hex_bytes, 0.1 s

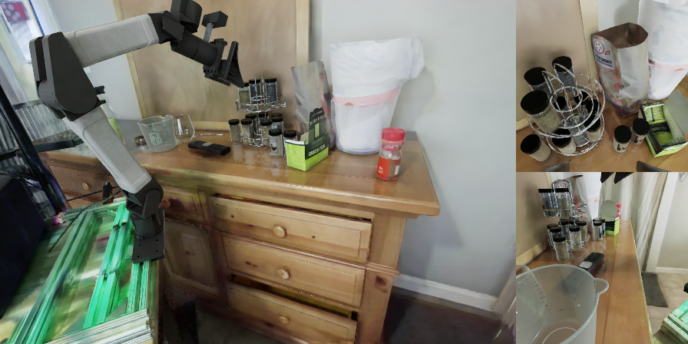R -84 105 789, 70 47 54, 60 2 -80, 74. Camera 360, -4 46 89, 100 9 0

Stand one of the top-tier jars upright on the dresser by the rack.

8166CD84586683D7CB000
